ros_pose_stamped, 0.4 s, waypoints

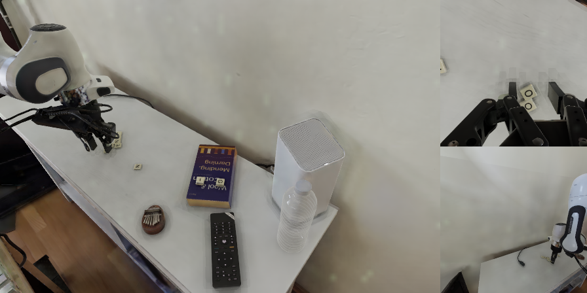R 382 57 32, -2 0 -100, -44 90 1, 41. Camera 181 -616 595, 52 50 -70, 66 -75 -5
pose: {position: {x: 0.3824, y: 0.0574, z: 0.0318}, orientation: {x: 0.226, y: -0.974, z: -0.002, w: 0.011}}
gripper: {position: 0.0407}

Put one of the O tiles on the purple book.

pose: {position: {x: 0.3919, y: 0.0608, z: 0.0155}, orientation: {x: 0.222, y: -0.975, z: -0.001, w: -0.001}}
gripper: {position: 0.0406}
